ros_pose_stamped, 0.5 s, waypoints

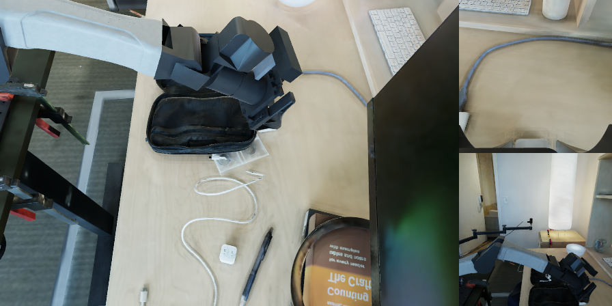R 685 22 33, 78 7 -62, 10 -100 0, 54. Camera 567 -324 542, 4 46 -89, 100 -7 1
pose: {position: {x: 0.6848, y: 0.0224, z: 0.0328}, orientation: {x: -0.900, y: -0.043, z: -0.433, w: 0.020}}
gripper: {position: 0.0545}

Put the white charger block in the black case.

pose: {position: {x: 0.6812, y: 0.0248, z: 0.0260}, orientation: {x: -0.905, y: -0.045, z: -0.422, w: 0.020}}
gripper: {position: 0.0000}
